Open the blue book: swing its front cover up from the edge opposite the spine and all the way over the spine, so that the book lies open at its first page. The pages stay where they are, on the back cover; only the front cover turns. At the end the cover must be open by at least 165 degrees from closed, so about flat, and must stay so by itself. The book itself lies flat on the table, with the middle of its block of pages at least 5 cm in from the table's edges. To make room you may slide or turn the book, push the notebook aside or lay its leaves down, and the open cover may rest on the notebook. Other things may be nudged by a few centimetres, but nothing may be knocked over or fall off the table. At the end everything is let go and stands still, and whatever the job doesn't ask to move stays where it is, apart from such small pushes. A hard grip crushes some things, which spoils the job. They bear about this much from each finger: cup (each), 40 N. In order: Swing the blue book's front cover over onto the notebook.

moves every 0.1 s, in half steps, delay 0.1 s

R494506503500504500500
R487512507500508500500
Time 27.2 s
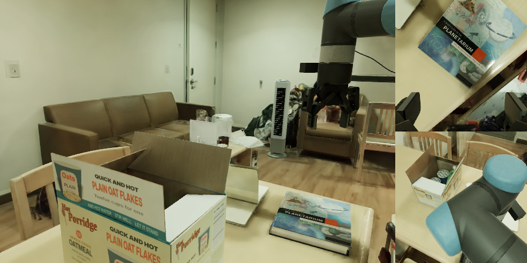C514 R584541424501600500597499525085

R468530515500518500500
R450546522500526500500
R423574535500540500500
R401596543500552500500
R378616554500564500500
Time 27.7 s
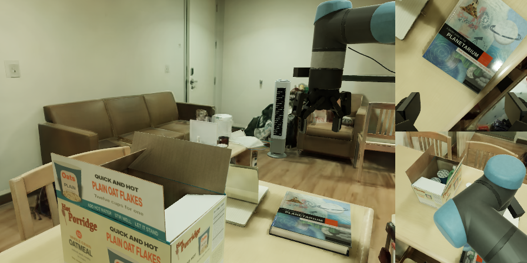C514 R578546427501600500599499514085

R363632560499574502500
R358638561499576502500
R358638561499578502500
R373624554500568500500
R387608548500560500500
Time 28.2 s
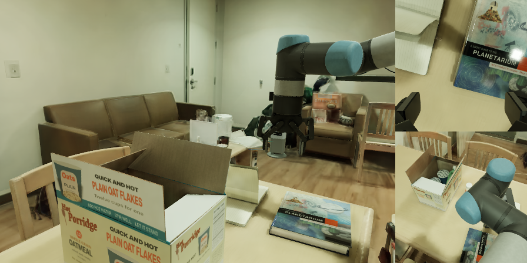C514 R558564437500600500597500477085

R415584535500546500500
R437562526500534500500
R460542516500522500500
R478526509500512500500
R487514503500506500500
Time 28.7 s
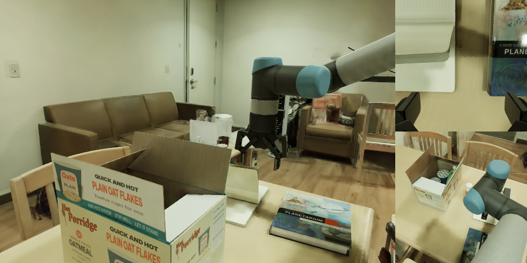C514 R546576442500600500589500455085

R493508501
R496504498
R498504499
hold
hold
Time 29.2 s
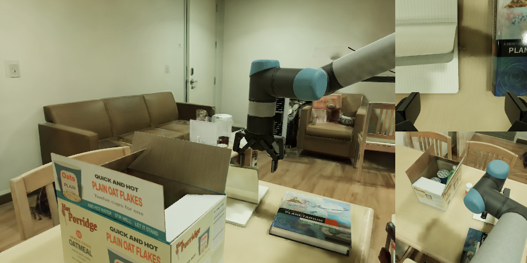C514 R545577442500600500589500454085

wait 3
R499508502
R500516504
R497540510
R496564516
R507572542498500499500
R521574565
R537556589
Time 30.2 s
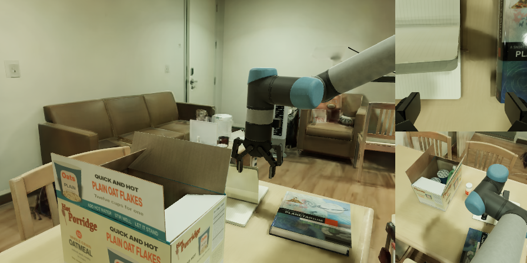C514 R544583445500600500589500454085

R552538608
R562524620
R568514625
R569514628
R570516631
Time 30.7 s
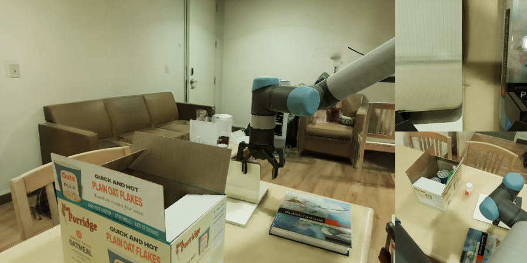C514 R551589460500600500589500454085

R568528630
R569540628
R582550610502500505500
R596556593502500510500
R617540531504498522500
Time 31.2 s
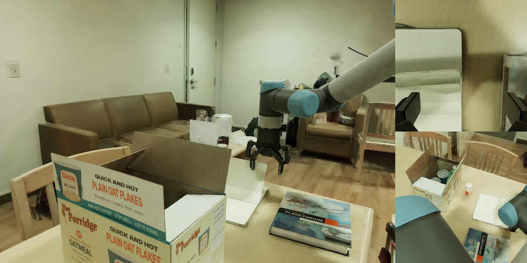C514 R561594479500600500589500454085

R635524475506498532500
R644508422508496540500
R649494386512496547500
R650492366513496549500
R651492356514496552500
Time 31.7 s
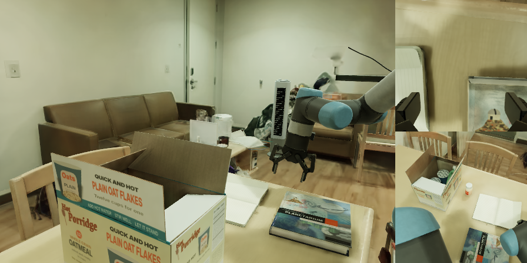C514 R581598475483599502588516456085

R643496358513496549500
R634500362514496548500
R614504379512498542500
R597506395510498537500
R571506420509500527500
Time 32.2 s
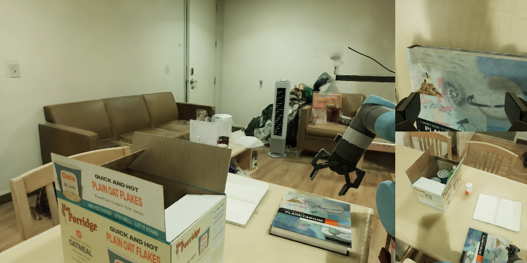C514 R603597454459591507582540459085

R551506441505500521500
R530504464504500513500
R518502478503500508500
R510502489
R505500494
